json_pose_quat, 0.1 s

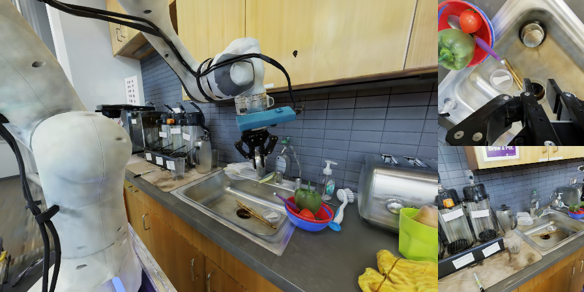R 403 -151 211, 22 -3 -97, -66 73 -18, 22. Camera -32 -372 367, 73 66 -19, 66 -75 -2
{"arm": {"position": [0.403, -0.151, 0.211], "rotation": [0.098, -0.363, 0.925, -0.057], "gripper": 0.022}}

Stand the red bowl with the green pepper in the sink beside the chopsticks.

{"arm": {"position": [0.438, -0.214, 0.163], "rotation": [0.061, -0.396, 0.910, -0.102]}}
